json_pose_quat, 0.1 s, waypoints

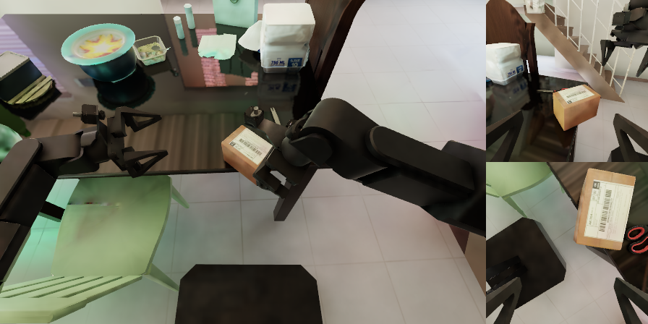R 432 -38 188, 19 29 -94, 85 -53 0, 99. L 502 211 197, 32 -95 -3, -95 -32 1, 99. Base. Camera 217 26 577, 50 0 -87, 0 -100 0
{"right": {"position": [0.432, -0.038, 0.188], "rotation": [0.083, -0.862, -0.476, -0.155], "gripper": 0.099}, "left": {"position": [0.502, 0.211, 0.197], "rotation": [0.409, 0.584, -0.418, 0.563], "gripper": 0.099}, "base": [0.000, 0.000, 0.000]}

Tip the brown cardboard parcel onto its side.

{"right": {"position": [0.432, -0.037, 0.188], "rotation": [0.085, -0.862, -0.475, -0.155]}, "left": {"position": [0.502, 0.210, 0.196], "rotation": [0.411, 0.583, -0.415, 0.565]}, "base": [0.019, 0.001, -0.001]}
